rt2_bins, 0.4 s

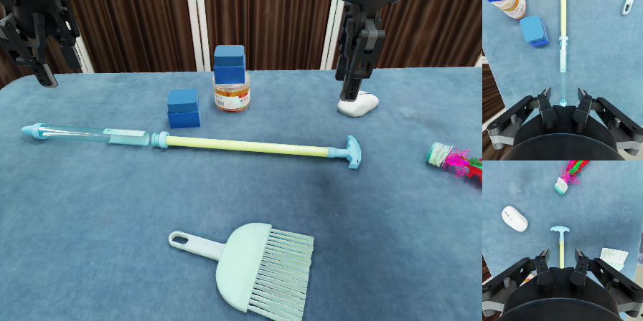R 505 -145 151, -1 1 -100, -100 9 1, 55. L 539 305 154, 0 0 -100, -100 9 0, 60. Camera 111 -12 348, 74 5 -67, 5 -100 -2

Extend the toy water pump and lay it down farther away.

1 128 128 128 128 128 128 89 128 128 128 128 128 128 75
